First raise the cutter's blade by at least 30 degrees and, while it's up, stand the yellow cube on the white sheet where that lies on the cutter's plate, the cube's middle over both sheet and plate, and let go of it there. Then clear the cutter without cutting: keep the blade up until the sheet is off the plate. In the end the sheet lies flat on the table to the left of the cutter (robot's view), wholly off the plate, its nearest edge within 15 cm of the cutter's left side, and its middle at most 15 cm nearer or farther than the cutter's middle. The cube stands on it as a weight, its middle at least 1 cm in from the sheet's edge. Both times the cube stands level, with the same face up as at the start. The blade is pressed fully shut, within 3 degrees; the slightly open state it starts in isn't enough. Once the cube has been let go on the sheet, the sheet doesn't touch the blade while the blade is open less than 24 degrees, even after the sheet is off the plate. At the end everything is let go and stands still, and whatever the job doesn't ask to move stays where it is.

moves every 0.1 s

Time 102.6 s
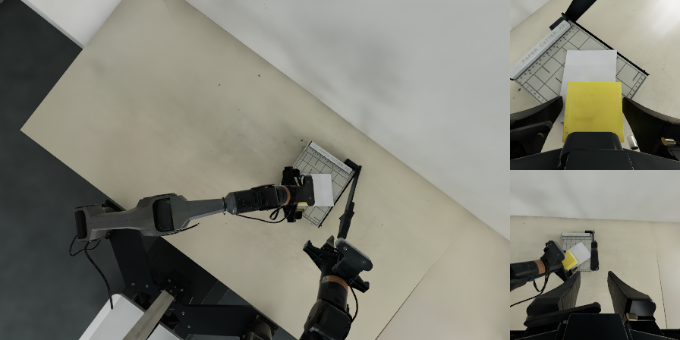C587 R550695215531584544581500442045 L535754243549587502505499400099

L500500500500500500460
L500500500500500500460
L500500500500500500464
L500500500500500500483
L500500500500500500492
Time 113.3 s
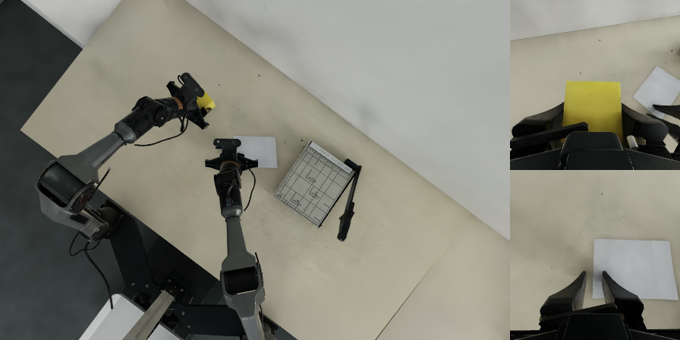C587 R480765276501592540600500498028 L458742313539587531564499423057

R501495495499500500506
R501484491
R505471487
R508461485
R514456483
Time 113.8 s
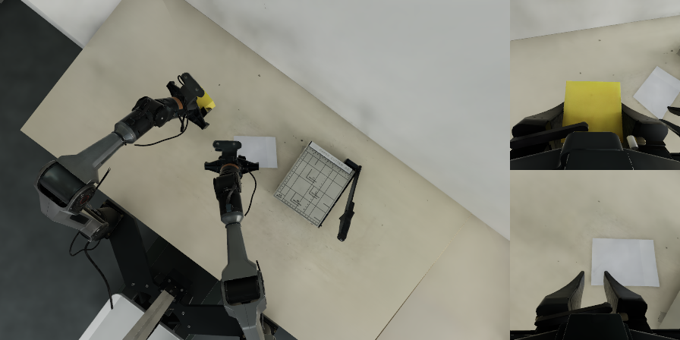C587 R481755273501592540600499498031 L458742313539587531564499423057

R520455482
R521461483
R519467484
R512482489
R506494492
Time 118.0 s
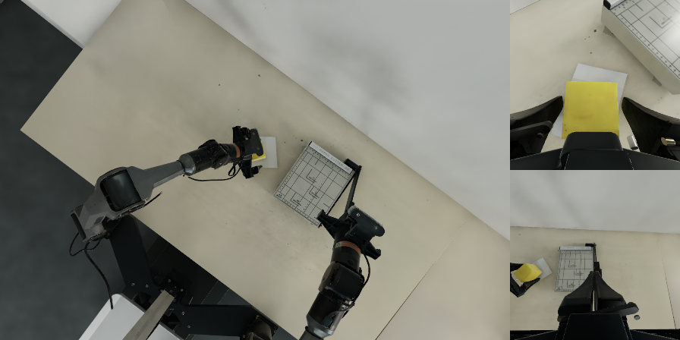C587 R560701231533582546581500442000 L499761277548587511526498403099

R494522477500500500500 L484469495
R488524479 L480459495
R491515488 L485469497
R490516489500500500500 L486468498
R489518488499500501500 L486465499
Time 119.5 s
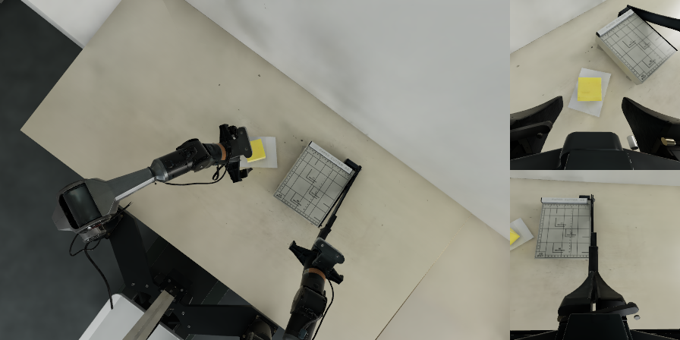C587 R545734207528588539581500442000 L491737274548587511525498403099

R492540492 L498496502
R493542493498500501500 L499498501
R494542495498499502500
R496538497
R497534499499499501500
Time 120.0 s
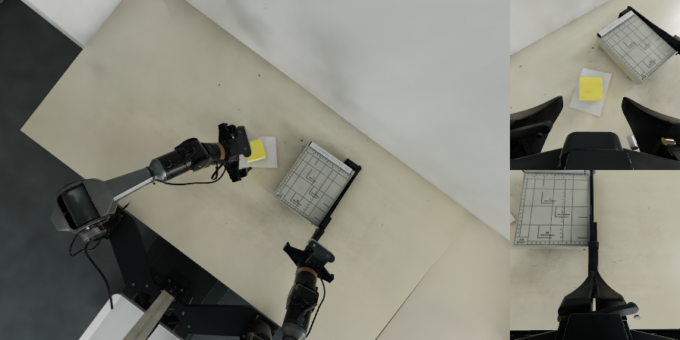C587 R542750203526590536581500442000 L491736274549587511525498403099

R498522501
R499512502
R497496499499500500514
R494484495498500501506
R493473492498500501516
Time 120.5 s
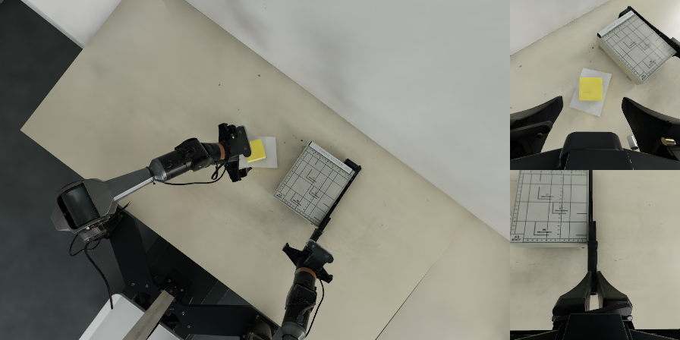C587 R542749202526590536581500441009 L491736274549587511525498403099

R493466494499499500512
R495475498500499500509
R495478498500499500520
R496479498500499500519
R496478498500499500510
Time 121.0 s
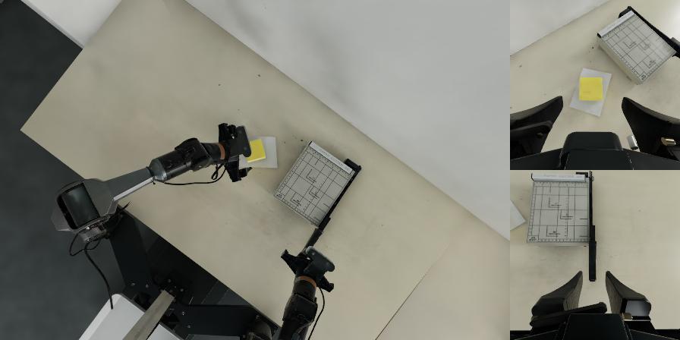C587 R540739199526590536581499441038 L491736274549587511525498403099

R497483500
R497487500500499500517
R497488501500499500517
R497488501500499500509
R498489502
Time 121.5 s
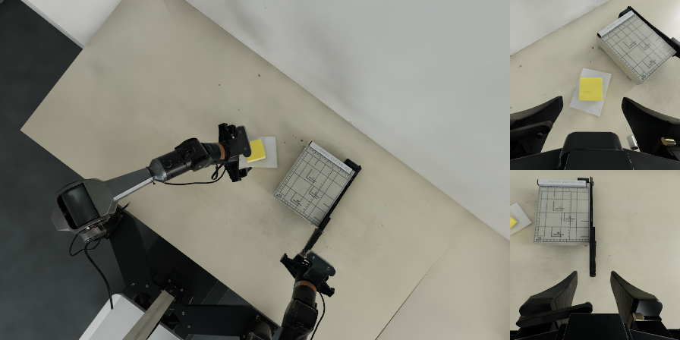C587 R539734198526590535581499441055 L491736274549587511525498403099

R498489502
R498489502
R498490502
R499493502
R499496503
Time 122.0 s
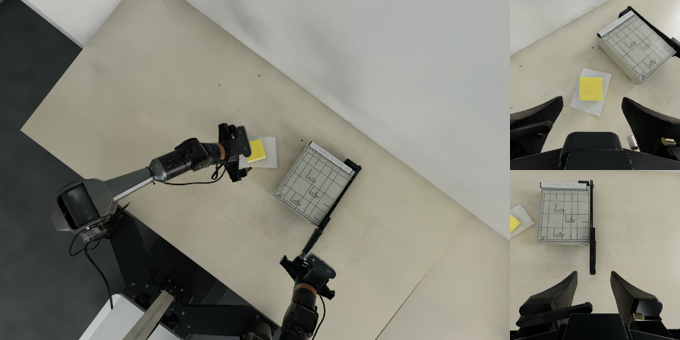C587 R539731197526590535581499441055 L491736274549587511525498403099

R500497504
R500498504
R500498504
R500498504
R500498503
R500499502
hold
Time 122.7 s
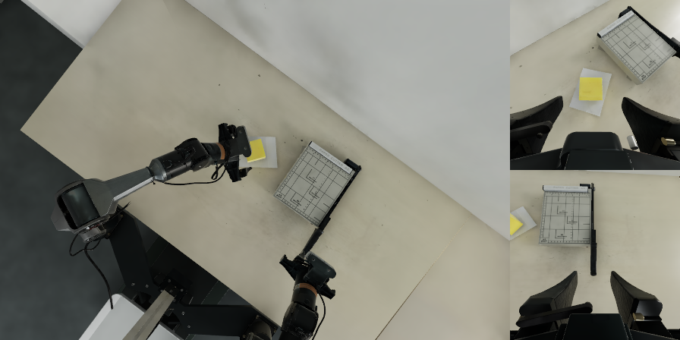C587 R539730198526589536581499442055 L491736274549587511525498403099

hold
hold
hold
hold
hold
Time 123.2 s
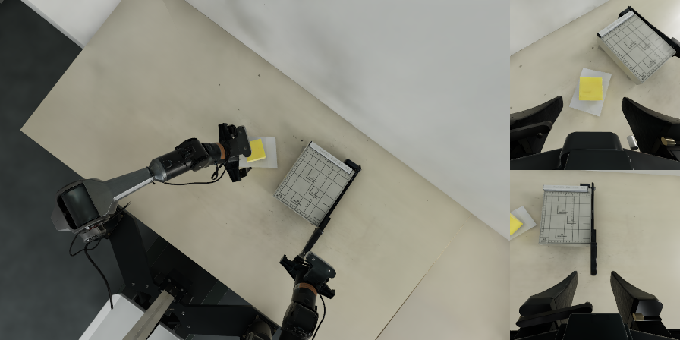C587 R539730198526590536581499442055 L491736274549587511525498403099

hold
hold
hold
hold
hold
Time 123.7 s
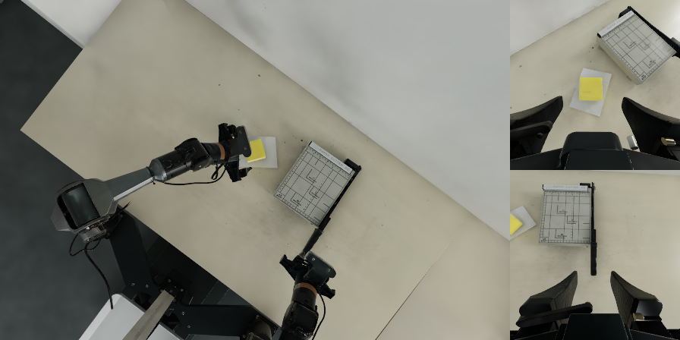C587 R539730198526590536581499442055 L491736274549587511525498403099

done
